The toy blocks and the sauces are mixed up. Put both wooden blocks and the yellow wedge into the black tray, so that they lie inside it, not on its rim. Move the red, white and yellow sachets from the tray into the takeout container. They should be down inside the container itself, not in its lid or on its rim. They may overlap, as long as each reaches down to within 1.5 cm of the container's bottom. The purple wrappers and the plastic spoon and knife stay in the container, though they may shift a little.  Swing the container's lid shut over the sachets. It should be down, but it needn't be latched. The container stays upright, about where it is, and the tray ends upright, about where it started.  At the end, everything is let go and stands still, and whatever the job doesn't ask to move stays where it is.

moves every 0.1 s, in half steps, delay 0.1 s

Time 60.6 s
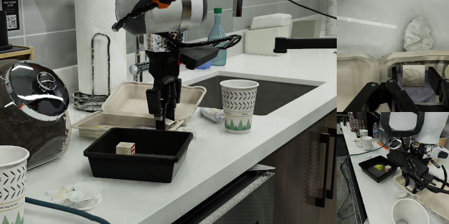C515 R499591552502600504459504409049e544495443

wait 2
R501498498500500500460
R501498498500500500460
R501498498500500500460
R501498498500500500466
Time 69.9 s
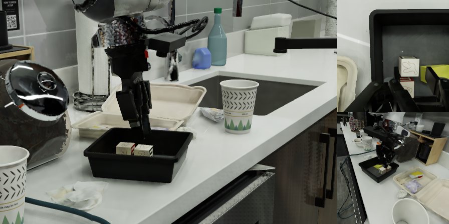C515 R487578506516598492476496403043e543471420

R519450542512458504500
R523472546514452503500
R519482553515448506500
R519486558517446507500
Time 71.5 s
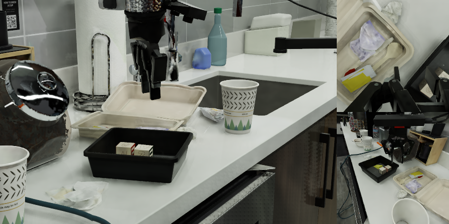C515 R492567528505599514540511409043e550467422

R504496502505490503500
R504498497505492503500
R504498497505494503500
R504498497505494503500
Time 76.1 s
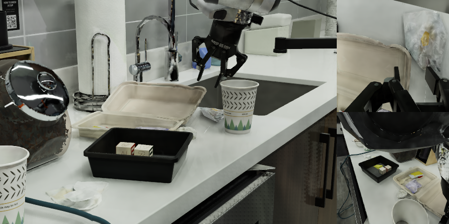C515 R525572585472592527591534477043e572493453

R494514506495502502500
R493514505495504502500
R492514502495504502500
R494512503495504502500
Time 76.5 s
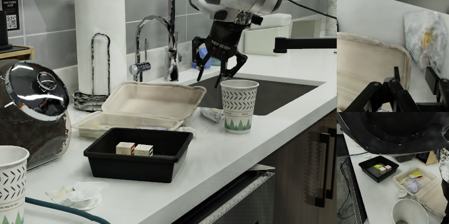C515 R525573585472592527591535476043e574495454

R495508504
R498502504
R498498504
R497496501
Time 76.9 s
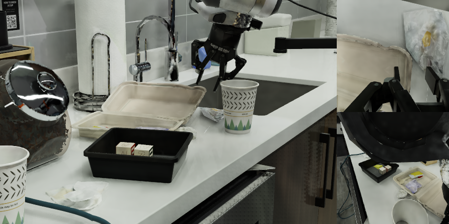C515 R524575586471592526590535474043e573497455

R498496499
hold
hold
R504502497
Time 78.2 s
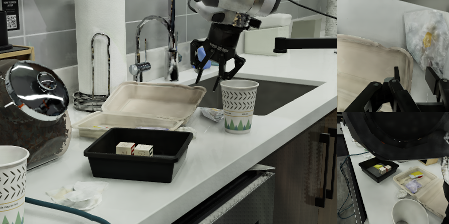C515 R524576586473593525591533476043e573500455

R481552526501494507500e510580528
R494530528502500510500
R502506526502502510500
R500492521502502508500
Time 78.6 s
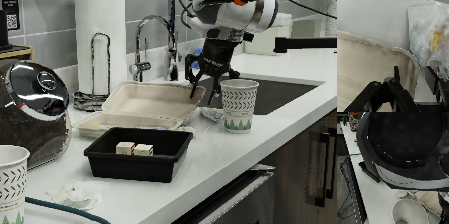C515 R522584588472593525592534478043e574506458

R497486514502500505500
R495490509
R496494507
R500500504
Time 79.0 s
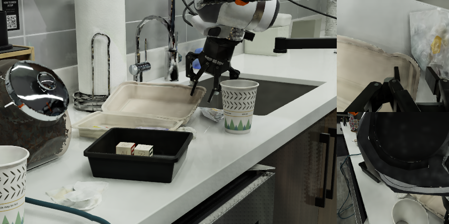C515 R521582589470592525591535478043e574508458

R501504503
R500504500
hold
hold
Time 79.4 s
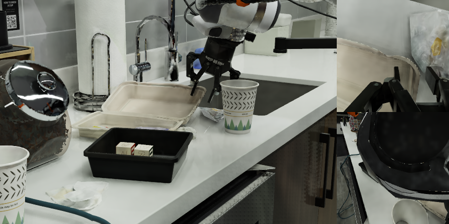C515 R521583589470592525591536478043e574509458

hold
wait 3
R501498498500498500460
R501498498500498500460
R501498498500500500461
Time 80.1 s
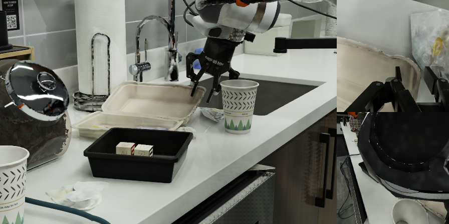C515 R521583589469592525591536479029e574509459

R501498498500500500472
R501498498500500500482
R501498498500500500492
hold
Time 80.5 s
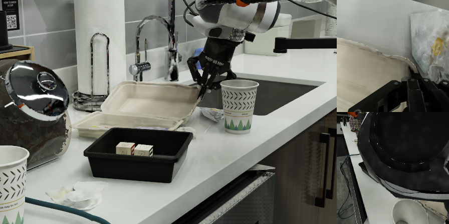C515 R521582589469592525591536479002e574509458

hold
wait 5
R500490496506500497499
R500480491514500494498
R499470488521500491498
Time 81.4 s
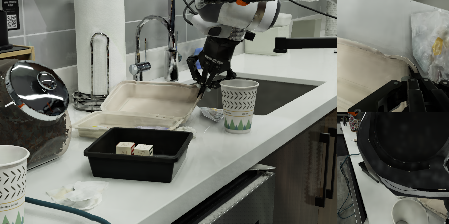C515 R520581590469591527591537480002e574506458

R502466483524500488498
R504460480527502487498
R504458475530504486498
R504456471531504485498
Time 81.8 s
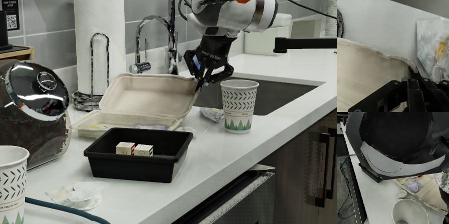C515 R520576589473588539593534487002e575496454

R502454467531506485499e501414455
R498454465533506486499e491420452
R496456464534504486499
R494460465533504488499
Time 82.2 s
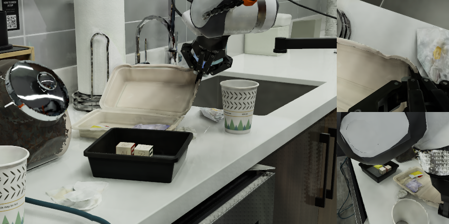C515 R519570586480582554595529491002e574486449

R493464467532504487499
R490466468528504490499
R488468471526504493499
R486472475522502496499
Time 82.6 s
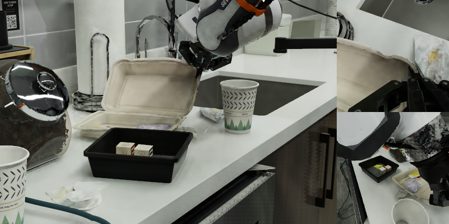C515 R519566583486574565597523494002e569479444

R484476478520502497499
R483478482518500496499
R480480483517500498499
R476482485517500498499
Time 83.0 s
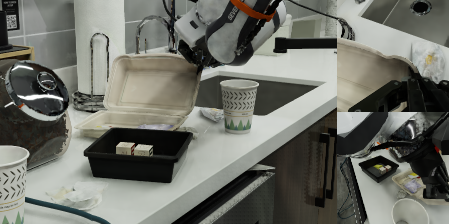C515 R520563581490569572598519496002e563476439

R474482484517500498499
R472482485516498499499
R469484486516498499499
R466486487514496499499
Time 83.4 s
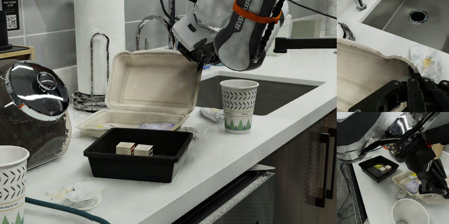C515 R520560579492563577598517496002e555475435

R465488488514496499499
R461490488515496497499
R460492490517494498499
R455490490518494496499
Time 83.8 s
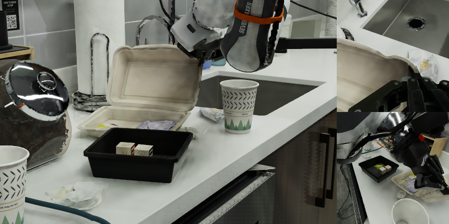C515 R520557576494559581599515496002e546476430

R452490488521494495499
R448488486523494494499
R446486483524494493499
R441486478528494490499
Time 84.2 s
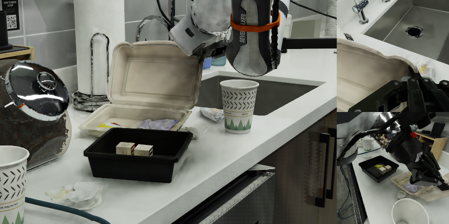C515 R520555574497551586599512497002e534481424

R438486476531492489499
R438492472533492488499
R436498471534492486499
R437504469536490487499
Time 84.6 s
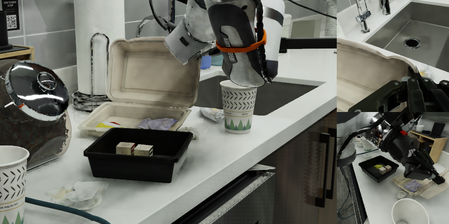C515 R518553570500540592600507497002e520494415

R437508469537490486499
R442508476528490490499
R443512479524488488499e453626457
R443510479522488489499
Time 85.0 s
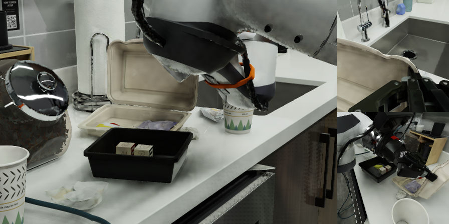C515 R517553566503528596600502497002e509510407

R445510480521488491499
R446508483516488491499
R446514483516488491499
R448518484515488492499
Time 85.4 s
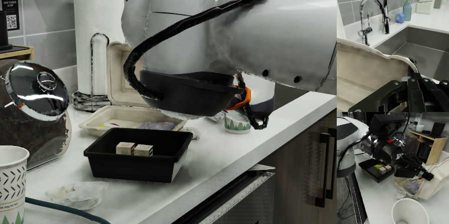C515 R517554565503520598600499497002e506521404

R449522485515488492499e490578477
R449522485513488493499e492566480
R448522486508488493499
R447522488503488495499
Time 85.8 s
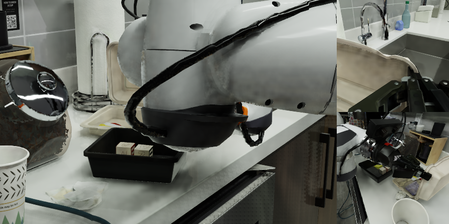C515 R517554564504514599600498496002e505528402

R448518491500488496499
R447516493499488497499
R447516493499488497499
R454516494499490497499
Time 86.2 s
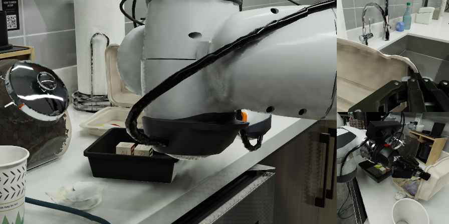C515 R515555563502514599600496498002e505529401

R465514497501492498499
R479510500
R493506505
R502502505
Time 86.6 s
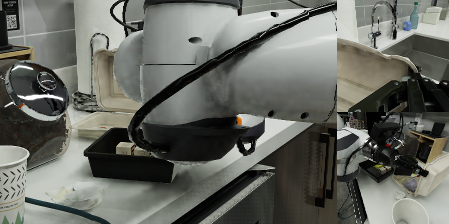C515 R510557562499513599600496502002e505531400

R503500506
R503500506
R503500504
R503500504
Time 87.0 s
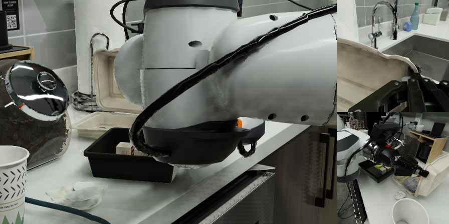C515 R510557562499513599600496502002e505531400

hold
hold
hold
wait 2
R500498500499500502540
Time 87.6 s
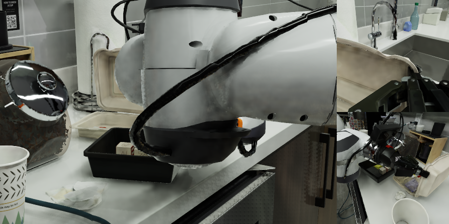C515 R510557563499513599600496502002e505531401

R500498500499500502540
R500498500499500502540
R500498500499500502540
R500496479499500502540
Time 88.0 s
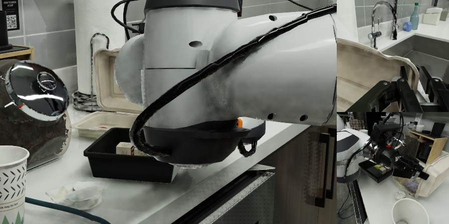C515 R510557563499513599600496502034e505531400

R498492461499500502540e491472466
R498486456493508510535e490440459
R499480454488514519525
R499482463481522531516
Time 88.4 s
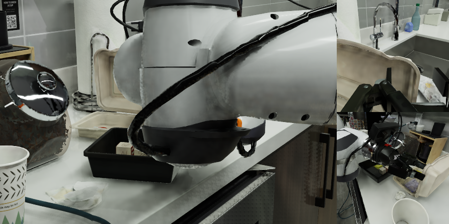C515 R509555560498513599600498502072e505528398

R501486473475528539506
R500490479469530545500
R497494485468530548500
R492496489465528549500
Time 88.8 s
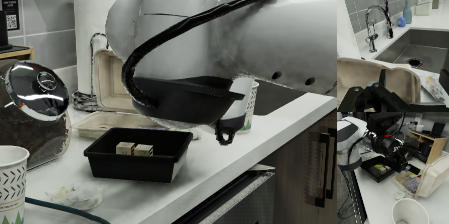C515 R509550559507521598598516489078e505514395

R487498491465528549500
R484498492464526551500
R480500494464526551500
R480502496464526551500
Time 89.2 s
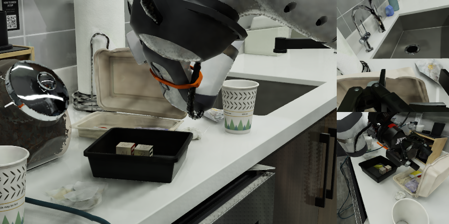C515 R508547559513535593590535474078e510498396

R479502498465526549500
R476506499467526550500
R472508497467526550500
R470514498467526550500
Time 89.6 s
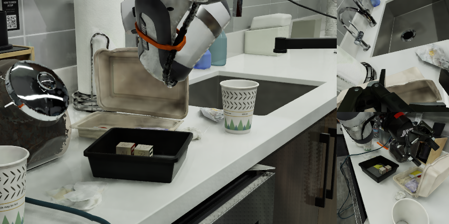C515 R507544561515549586576550458078e517486400

R468516497467526550500
R466518496467526550500
R466520496467524550500
R463524494467524550500
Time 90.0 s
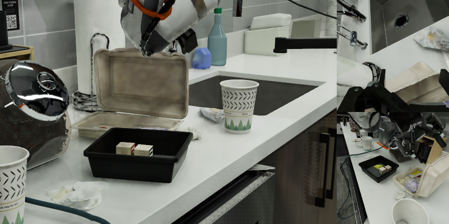C515 R504543563513562578556560443078e523480405

R462526496467524550500
R458528494466524548500
R455530495466524548500
R453534495466524548500
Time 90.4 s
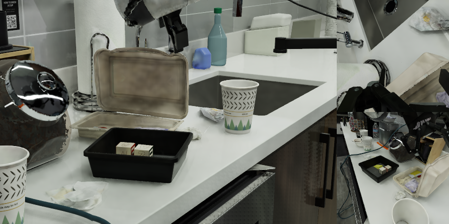C515 R502543565506573569533563430078e529477411

R451536494466524548500
R451538494467524546500
R451538494467524546500
R448538495467522546500
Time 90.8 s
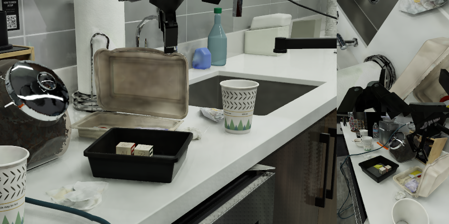C515 R499545568497580559509559420078e533477418

R448538495467522546500
R448538495467522546500
R448538495468522544500
R453538491474516532500
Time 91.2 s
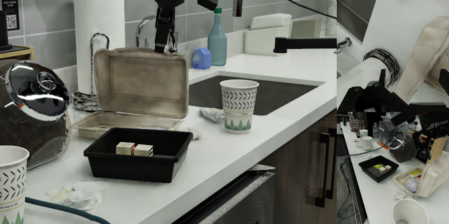C515 R495546570484585551486549414078e536478423

R453540491476512528500
R453544491477512526500
R450546492476512528500
R457546491480508521500
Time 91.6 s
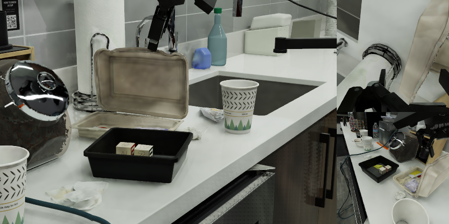C515 R493546571475585546472540412078e539479427

R459544492481508519500
R458544489480508521500
R459542487483506516500
R463540485484502509500
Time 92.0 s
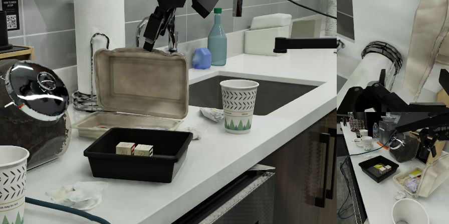C515 R491547573470584544464533413078e540481429

R466540482486498504500
R467538480489496503500
R467540480489496503500
R468540479490496502500
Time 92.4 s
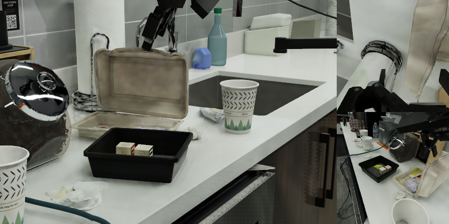C515 R490547573468585543463530412078e540482430

R474534484491496500500
R484522492
R493510496
hold
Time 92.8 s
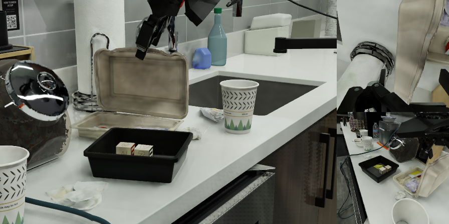C515 R487552571468586539464527411078e539483431

R502496501
R504494500
R503496499
hold
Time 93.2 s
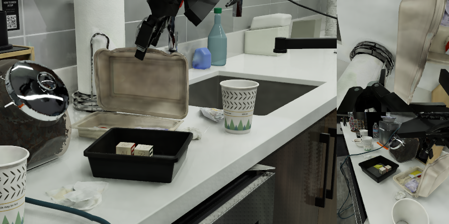C515 R487552571468586539464527411078e539484431

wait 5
R503516499
R506534501500502500500
R509552500
R509564500
R503556490506502497500
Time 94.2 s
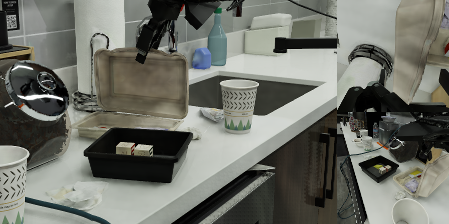C515 R488556570468587537463525410078e538485431

R495542479512502495500
R488526467515500492500
R483514455515500492500
R486508445516500491500
